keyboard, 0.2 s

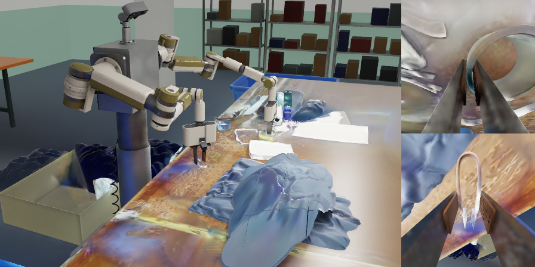R -4 773 1775, 0 100 0, -90 0 -43, 31. L 395 850 2366, -1 100 0, -39 0 -92, 8. Camera 883, 0 34 94, 100 0 0

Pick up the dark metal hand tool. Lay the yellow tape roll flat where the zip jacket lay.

R> d1 f1 w54 q5 x31 L> x8
